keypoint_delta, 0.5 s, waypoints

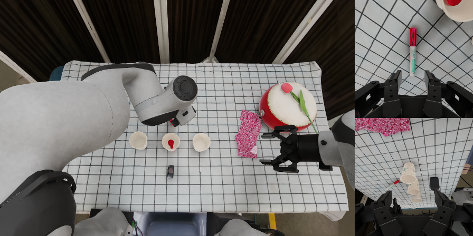R 287 607 125, -63 76 14, -19 2 -98, 72. L -36 740 325, -19 95 25, -79 0 -61, 40. Camera 853, 1 94 35, 100 -1 0

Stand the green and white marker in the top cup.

R505500503500505497502499488 L503590498503499504497499497
